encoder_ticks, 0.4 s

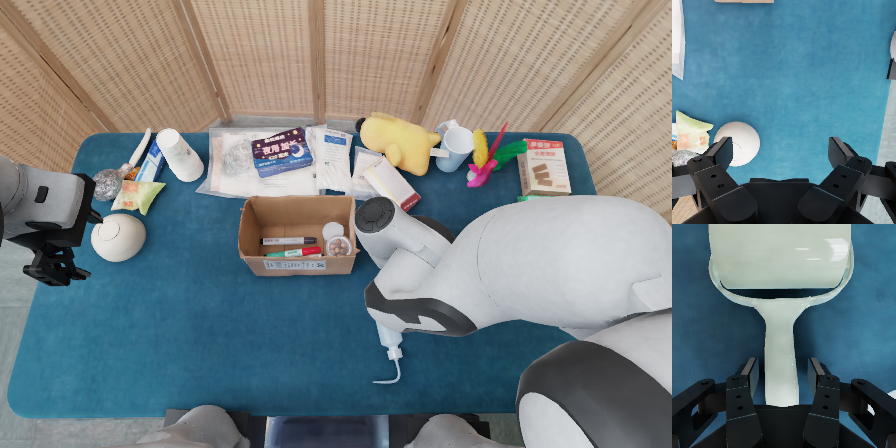R joints 5 11 12 -151 -39 146 108, 358 -175 23, -7 -35 -93, -98 17 1, 45. L joints 7 -37 16 -151 11 115 57, 321 396 292, -1 1 -100, -100 -6 1, 85. Camera 153 0 855, 37 0 -93, 3 -100 2
2104,2177,2185,329,1602,3706,3272,45,2129,1632,2231,326,2171,3359,2694,85

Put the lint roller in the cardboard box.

2105,2183,2178,333,1598,3708,3272,0,2129,1632,2231,326,2171,3359,2694,85
